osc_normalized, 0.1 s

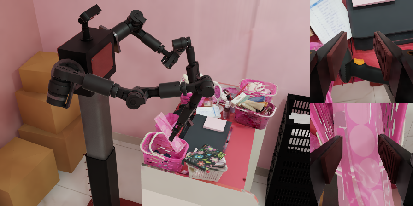R 498 -194 205, -37 -13 -92, -9 -98 17, 44. L 510 249 179, 21 -4 -98, -16 -99 1, 35. Camera 869 -1471 1321, -29 77 -56, 94 35 0

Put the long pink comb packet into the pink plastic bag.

[-0.036, 0.123, 0.029, 0.024, -0.010, -0.247, 0.24, 0.000, 0.000, 0.000, 0.000, 0.000, 0.000, 0.15]
